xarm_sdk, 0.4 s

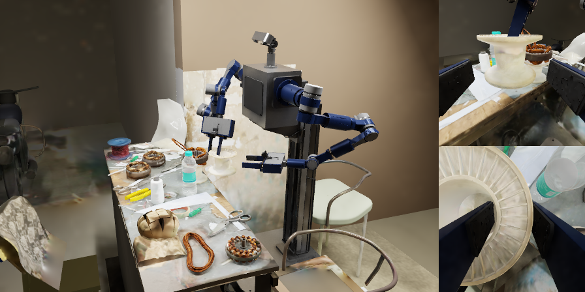R 315 51 208, 26 26 -93, 71 -70 0, 39. L 183 152 184, 81 -58 -6, -58 -82 -1, 86. Camera 896 1742 897, -32 -88 -34, -94 34 0
right.set_servo_cartesian([315.2, 50.7, 207.6, 180.0, -21.8, 45.3])
right.set_gripper_position(387)
left.set_servo_cartesian([183.4, 151.9, 183.6, -170.4, -86.4, -45.0])
left.set_gripper_position(850)

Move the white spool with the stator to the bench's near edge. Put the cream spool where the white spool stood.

right.set_servo_cartesian([313.9, 52.7, 203.7, 180.1, -21.7, 45.2])
right.set_gripper_position(0)
left.set_servo_cartesian([193.5, 146.0, 182.1, -175.3, -86.4, -39.5])
